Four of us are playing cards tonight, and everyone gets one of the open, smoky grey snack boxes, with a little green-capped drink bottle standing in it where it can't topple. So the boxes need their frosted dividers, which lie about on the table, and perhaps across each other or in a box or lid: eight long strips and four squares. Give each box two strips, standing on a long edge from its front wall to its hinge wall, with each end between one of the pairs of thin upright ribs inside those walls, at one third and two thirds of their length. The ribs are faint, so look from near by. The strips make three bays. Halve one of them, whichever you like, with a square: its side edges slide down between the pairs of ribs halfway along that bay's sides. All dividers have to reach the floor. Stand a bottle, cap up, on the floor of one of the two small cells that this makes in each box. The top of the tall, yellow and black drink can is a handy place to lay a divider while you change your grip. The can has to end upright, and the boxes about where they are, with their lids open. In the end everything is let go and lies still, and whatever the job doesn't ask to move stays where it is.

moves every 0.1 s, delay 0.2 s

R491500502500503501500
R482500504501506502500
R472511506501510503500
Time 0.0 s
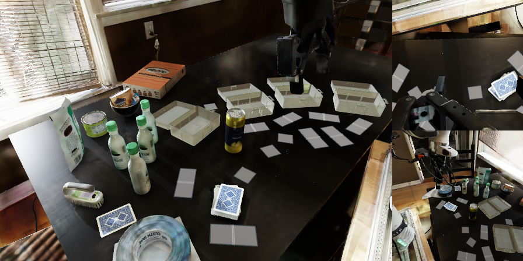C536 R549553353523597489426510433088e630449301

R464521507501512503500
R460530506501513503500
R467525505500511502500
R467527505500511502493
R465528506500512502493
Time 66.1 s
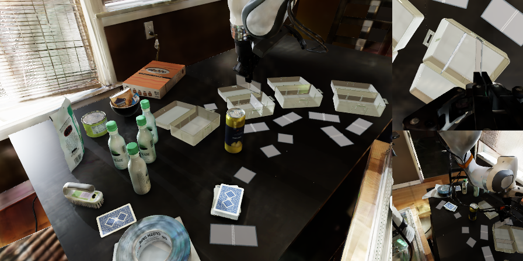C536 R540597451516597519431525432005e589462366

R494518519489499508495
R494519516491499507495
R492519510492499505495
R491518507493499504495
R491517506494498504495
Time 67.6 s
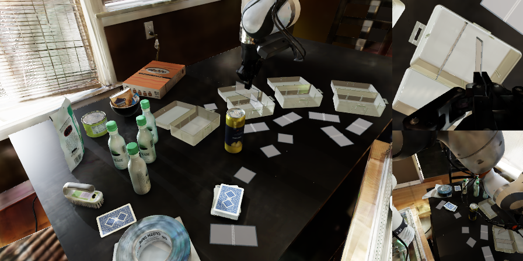C536 R541608459501600503428503431005e594472379

R495505501497499500495
R497504500497499499495
R499502498
R499500498
R500498498
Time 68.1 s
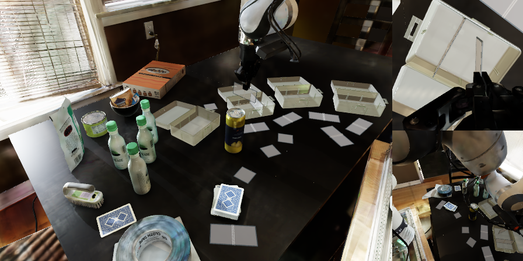C536 R540609460499600501429500430005e594474380

R501498499
R502499499
R503499500
R503499500
R503499500
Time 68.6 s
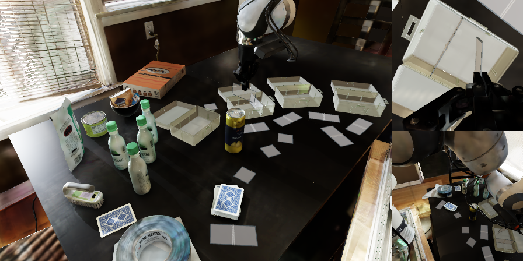C536 R539609459500600499429499429005e593475381

R503499500
R502499499
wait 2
R500498499
R501498499
R501498499
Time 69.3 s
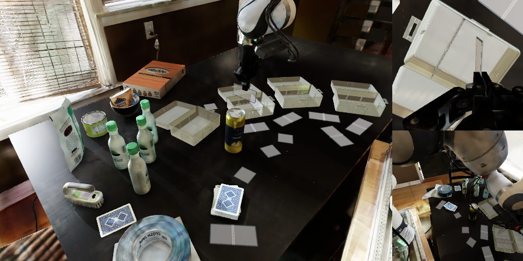C536 R539610460500600499429500429005e593475381

hold
hold
R501500498
R501501498
R501501498
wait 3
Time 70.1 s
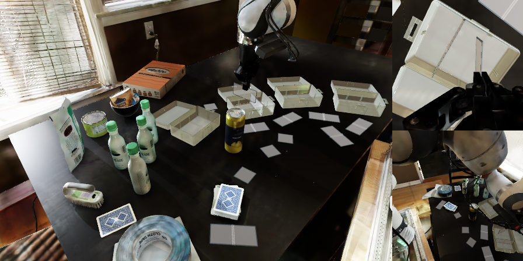C536 R540609459501600499429500429005e593474380

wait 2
R500501498500501498495
R502502496500501495495
R502505496500500495495
R502507497500500496495
R502506499500499497495
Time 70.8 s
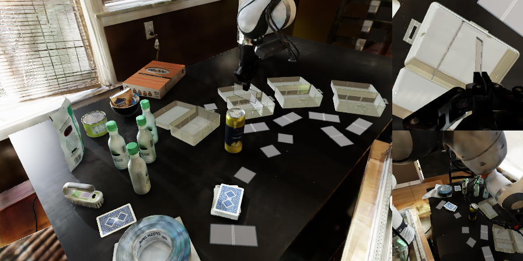C536 R540610459502600499428501430005e592474380

R503507501
R503509502
R503508502
R502508503
R501507503
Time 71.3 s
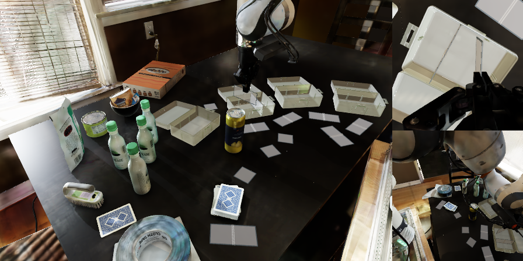C536 R540611457503600499428501431005e591474380

R500507504
R500507504
R500507504
R500506504
R500505504
R499503505
R498501505
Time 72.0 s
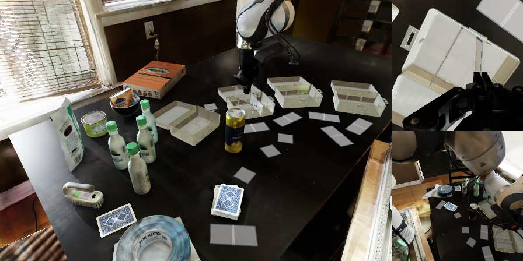C536 R541612457505600499429502430005e591475380

R498499505
R498499503
hold
hold
hold
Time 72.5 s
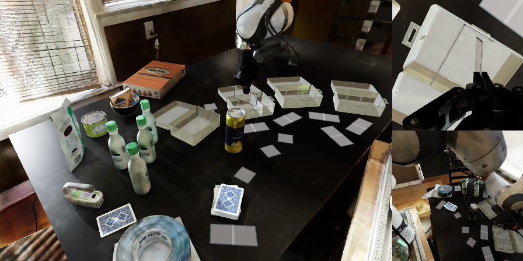C536 R540612458505600500429503430005e591476381

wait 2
R501500498499508500495
R500501497499515500495
R500501497499521500495
R499502497499524500495
R497501497499526501495
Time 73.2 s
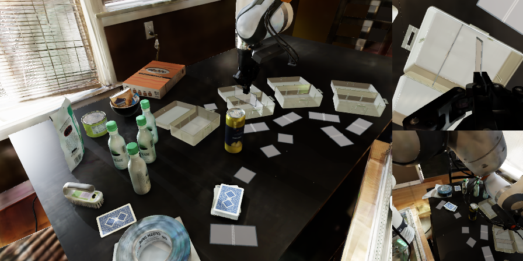C536 R540613458505600500424504436005e590476381

R497501497499526501495
R496501497498526501495
R497501497498526502495
R497501497498519502495
R498501498498512501495
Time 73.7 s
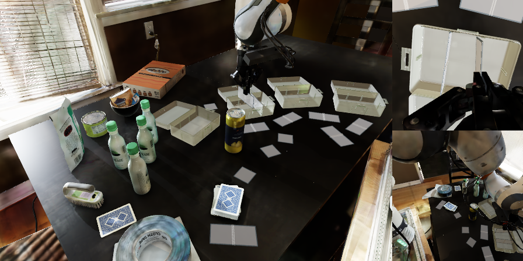C536 R540613458505600499408505462005e588476380

R498500498498506501495
R498500498498504501495
R498500497498503502495
R499500497498502502495
R499500498
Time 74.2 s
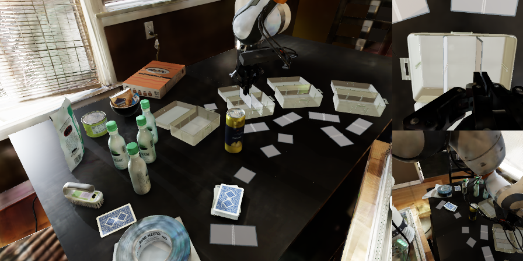C536 R540614458505600498404504473005e587476380

hold
hold
hold
hold
hold
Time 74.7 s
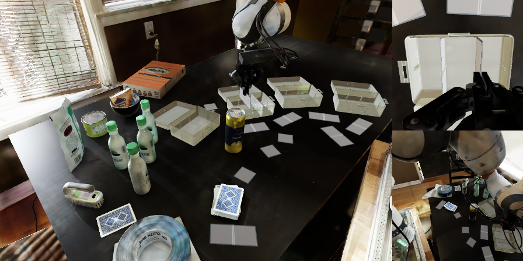C536 R540614458504600497403503476005e587476380

hold
hold
R501501500
R501502500
R500502500
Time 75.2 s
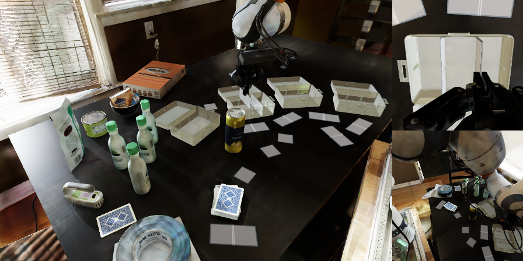C536 R540614458504600496403503474005e587476380

R500503500
R500503500
R500503500
R499503500
R499503501
R499503501
R499503501
R499503502
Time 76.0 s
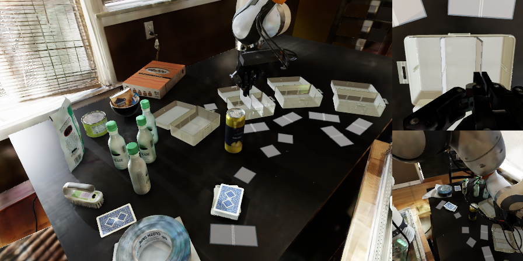C536 R540615457504600496403503474005e587477381

R499503502
R499503502
R498504502
R498505502
R498505503
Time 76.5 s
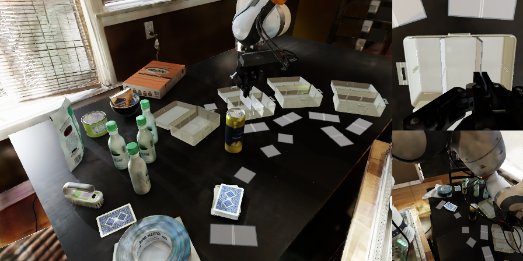C536 R540616457504600495403503474005e587477381

R498506503
R498505503
R498504504
R498502504
R498501504
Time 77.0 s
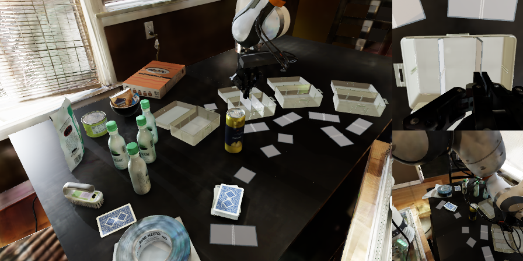C536 R540617456504600495403503474005e587478381

R498501504
R498501504
R498501504
R498501504
R499501503
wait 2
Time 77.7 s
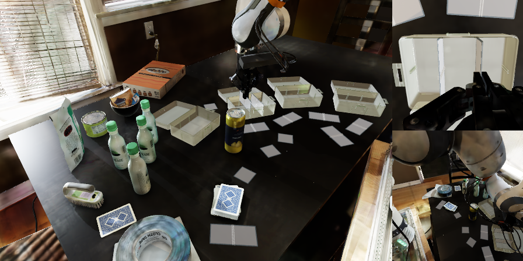C536 R540617457504600496403502474005e586478382

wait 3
R501503499
R501507499
R501510499
R501512499
R501509500
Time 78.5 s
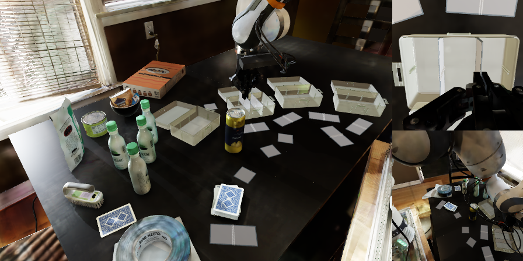C536 R540618458503600496403502474005e586479382

R500509500
R500508501
R500506501
R500506501
R501507501
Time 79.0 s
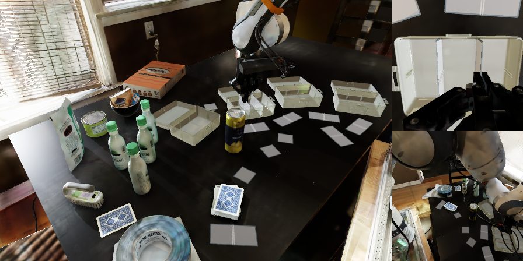C536 R540622457503600496403502474005e586480383

R501505501
R501504501
R501502501
hold
hold
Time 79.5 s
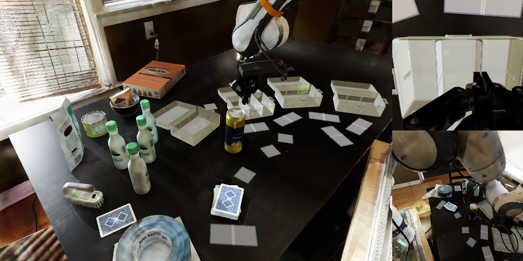C536 R540623457503600496403502474005e585482384

R500501501501500499523
R500501501501500499523
R500501501500501499522
R500500501500501499513
hold
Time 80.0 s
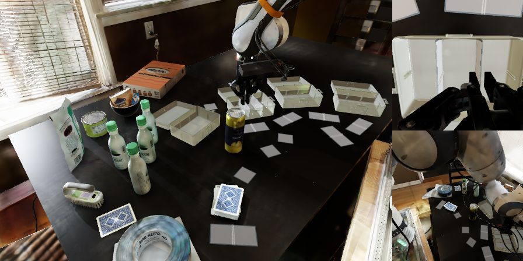C536 R540624457503600497404502474020e585482384

hold
hold
R501499498
R501499498
R501499498
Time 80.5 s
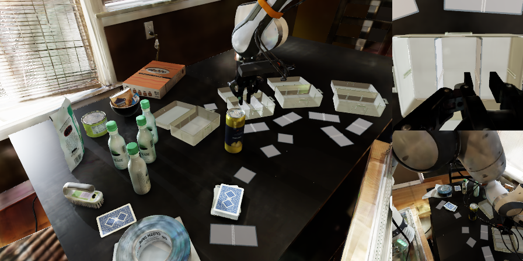C536 R539624458504600497403503475028e585482384

R501499498
R501499498
R502496498
R502493498
R501484499
R501475499
R499469499500506500500
R497467498500512500500
R491473498499518501505
R486480498499522502505
R481487499499525502507
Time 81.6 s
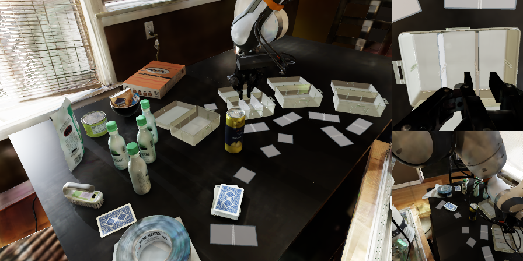C536 R539617459505600498402504481029e585479382

R478492501499527502500
R477495502499527502505
R476498504499527502500
R476501506499527502505
R476503507499528502500
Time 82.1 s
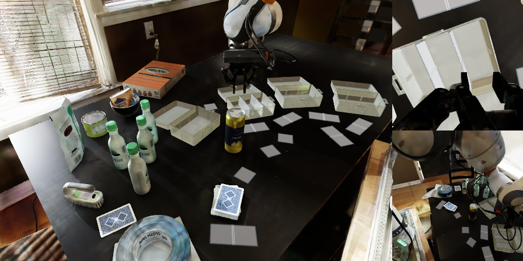C536 R533613460503600499401504511037e582478380

R476504508499528503506
R475504508498528503500
R476504508498527503505
R476504508498527502500
R475504508499527502505
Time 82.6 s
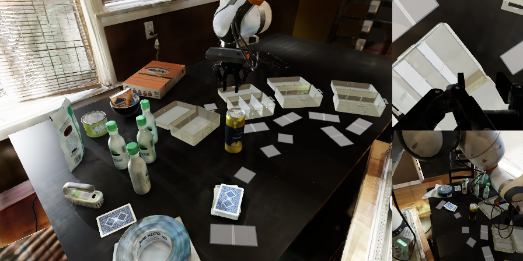C536 R525613463502600499410502544045e576481379

R475504508499528502500
R474504508499528502506
R475504508499528502500
R475504509499528502506
R476505509499527502500
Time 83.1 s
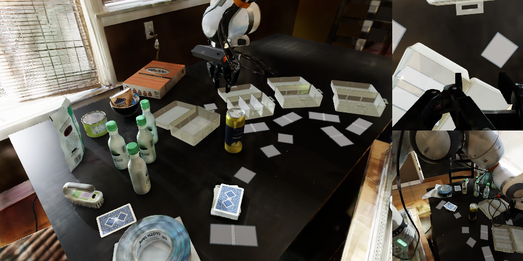C536 R517613465502600500429501571052e571486379

R482505507498520502500
R483505506498518503500
R485505506498517503500
R486505506498516503500
R488504505498513502500
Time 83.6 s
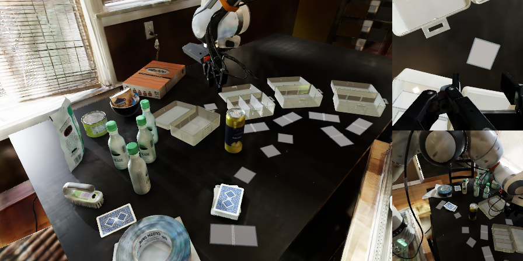C536 R510613468502600501451500587056e566490379

R489506503498513502506
R490508502498513502506
R491510502498514503500
R491511502498514503500
R493509502498511503500
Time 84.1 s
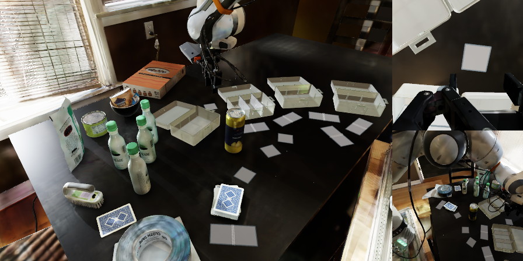C536 R507614469502600502466499594062e564493379

R495507502498507502500
R496504501498504502500
R497503501497503503500
R497502500497502503500
R498502500497502503500
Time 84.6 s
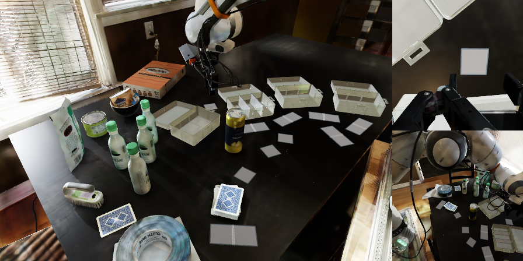C536 R506616470503600502474498597062e562496379

R498502500498501502500
R499502500
hold
hold
hold
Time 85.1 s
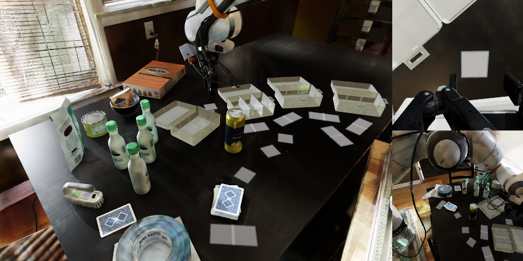C536 R505617470501600500477500597062e562497379

hold
hold
hold
hold
hold
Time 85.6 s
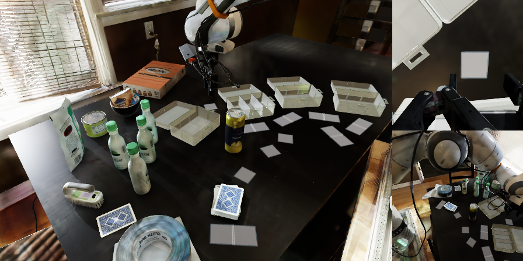C536 R505617470500600500476500597062e562497380

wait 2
R502514501
R503526503
R504535504
R502532506
R499529507
R495524508502500502500
R493520508503500503500
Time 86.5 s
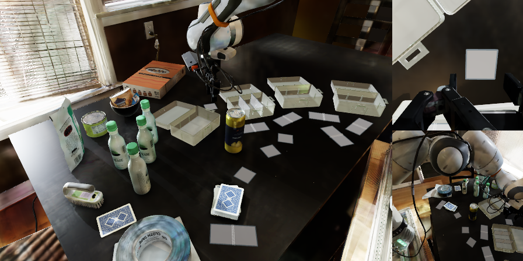C536 R508625469502600498476503597062e562501381

R493518507503500503500
R493516507503500503500
R493514506503500503500
R493513507503500503500
R493511506503500502500
